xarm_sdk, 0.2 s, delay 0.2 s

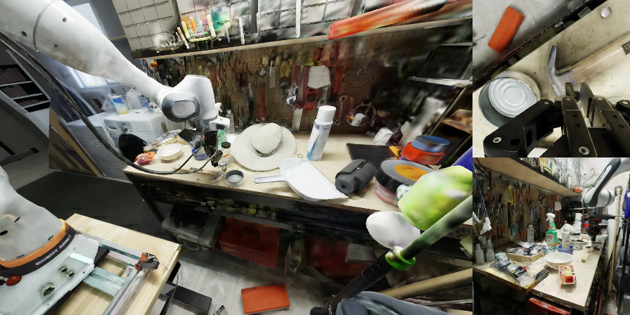R 425 -354 78, -2 0 -100, 56 83 -1, 13. Camera -24 -616 449, 78 27 -57, 28 -96 -8
arm.set_servo_cartesian([425.0, -354.2, 77.8, -179.1, -0.9, 145.8])
arm.set_gripper_position(127)

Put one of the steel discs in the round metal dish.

arm.set_servo_cartesian([420.9, -429.5, 57.9, -179.9, -0.1, 149.4])
arm.set_gripper_position(3)
